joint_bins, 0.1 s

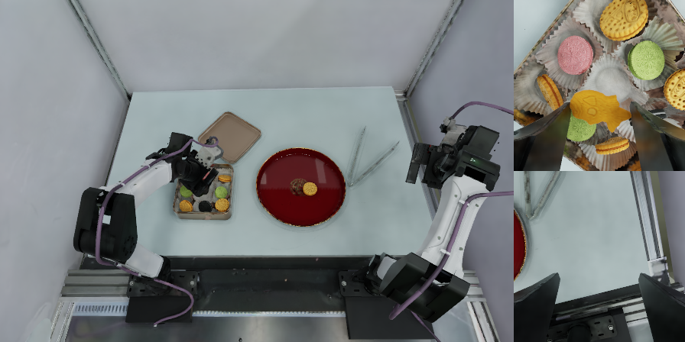R joints -33 65 69 -61 -10 -15, 225 -425 229, 55 -15 -82, -26 -97 0, 85. L joints -13 88 52 -29 13 31, 307 219 67, 35 -31 -88, -71 -70 -3, 63. Camera -175 0 967, 51 3 -86, 1 -100 -3

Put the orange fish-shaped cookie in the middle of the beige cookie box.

128 128 128 128 128 128 255 128 128 128 128 128 128 156
